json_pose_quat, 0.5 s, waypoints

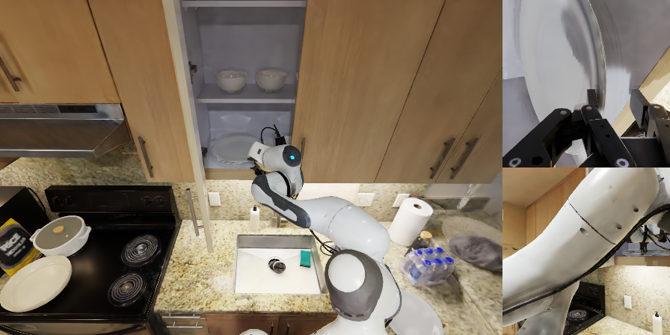R 739 142 685, 66 49 -57, -45 -35 -82, 38. Camera -124 4 1273, 81 13 -57, 16 -99 0
{"arm": {"position": [0.739, 0.142, 0.685], "rotation": [0.413, -0.793, 0.394, -0.213], "gripper": 0.038}}

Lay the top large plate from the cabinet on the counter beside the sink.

{"arm": {"position": [0.763, 0.151, 0.709], "rotation": [0.437, -0.778, 0.395, -0.219]}}
